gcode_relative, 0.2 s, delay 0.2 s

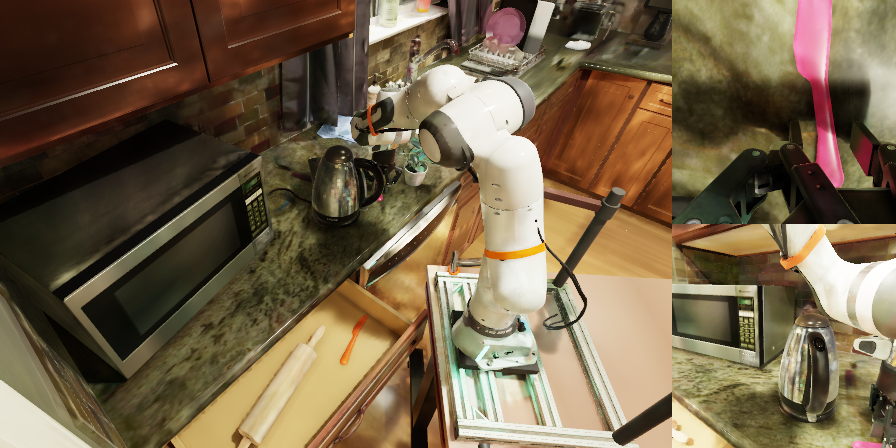R 284 -469 13, 2 8 -100, -99 16 0, 41. Camera 344 591 843, 6 -72 -69, -100 -9 0

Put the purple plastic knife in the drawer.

G91 G1 X0.1 Y-0.3 Z-2.8 A0.0 B0.0 C0.0 S42.1
